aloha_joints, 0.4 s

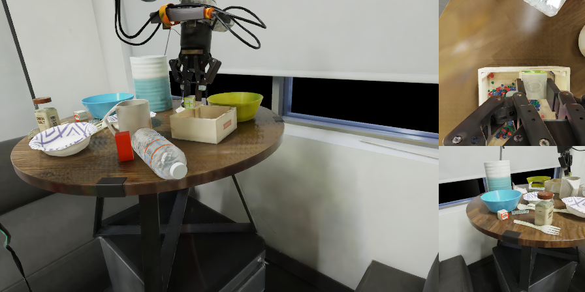R joints -15 23 5 -83 -9 88 -19, 578 -149 111, -28 -6 -96, -19 98 0, 29. Camera 93 -595 238, 74 56 -37, 59 -81 -5
[-0.260, 0.402, 0.084, -1.444, -0.160, 1.539, -0.334, 0.33]

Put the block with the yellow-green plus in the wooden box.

[-0.259, 0.445, 0.085, -1.377, -0.156, 1.530, -0.338, 0.00]
